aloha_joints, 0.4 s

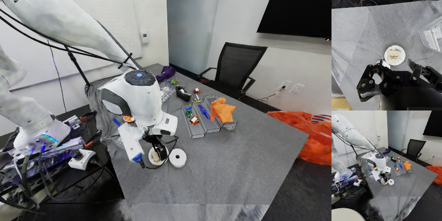R joints -24 30 -22 -120 20 147 -57, 398 -420 84, 0 0 -100, 8 100 0, 88. Camera 314 -653 535, 39 62 -67, 82 -58 -6
[-0.419, 0.517, -0.381, -2.101, 0.348, 2.570, -0.998, 1.00]

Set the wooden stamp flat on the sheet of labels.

[-0.428, 0.547, -0.369, -2.093, 0.370, 2.590, -0.998, 1.00]
